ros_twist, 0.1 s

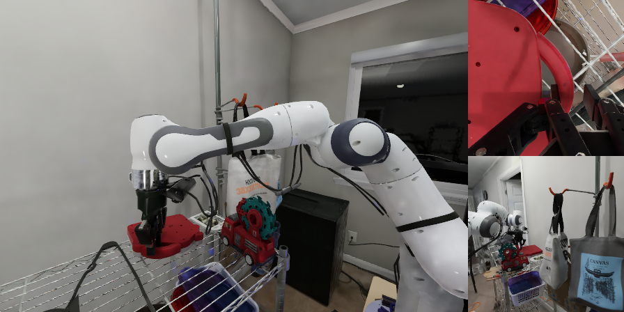R 534 463 58, -4 5 -100, -70 71 6, 30. Camera 59 636 385, 70 -70 -17, -71 -71 0

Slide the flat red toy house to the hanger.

twist: {linear: {x: 0.000, y: 0.001, z: -0.030}, angular: {x: 0.00, y: 0.00, z: 0.00}}
gripper: {position: 0.030}
